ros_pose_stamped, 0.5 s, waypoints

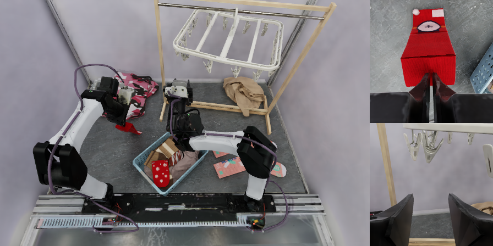R 348 -4 386, 91 -11 39, -13 -99 3, 45. L 310 255 169, 39 -16 -91, -37 -93 1, 3. Camera -193 1 891, 57 -2 -82, -1 -100 2
right_pose: {position: {x: 0.3478, y: -0.0037, z: 0.3855}, orientation: {x: 0.551, y: -0.024, z: 0.832, w: 0.062}}
right_gripper: {position: 0.0449}
left_pose: {position: {x: 0.3103, y: 0.2545, z: 0.1687}, orientation: {x: 0.959, y: -0.185, z: 0.209, w: 0.044}}
left_gripper: {position: 0.0025}

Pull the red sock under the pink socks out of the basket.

right_gripper: {position: 0.0463}
left_pose: {position: {x: 0.2409, y: 0.2829, z: 0.1263}, orientation: {x: 0.971, y: -0.194, z: 0.134, w: 0.030}}
left_gripper: {position: 0.0004}
